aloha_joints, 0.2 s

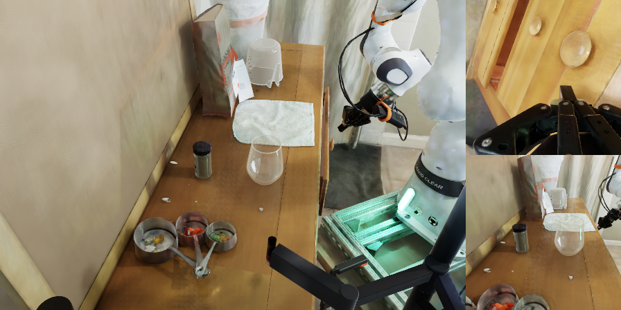R joints -8 38 -13 -131 89 139 -90, 456 -95 -142, 31 49 -81, 11 83 54, 0. Camera -415 715 680, 70 -32 -64, -41 -91 0
[-0.143, 0.656, -0.229, -2.290, 1.557, 2.424, -1.579, 0.00]

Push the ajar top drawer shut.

[-0.183, 0.774, -0.183, -2.191, 1.660, 2.376, -1.682, 0.00]
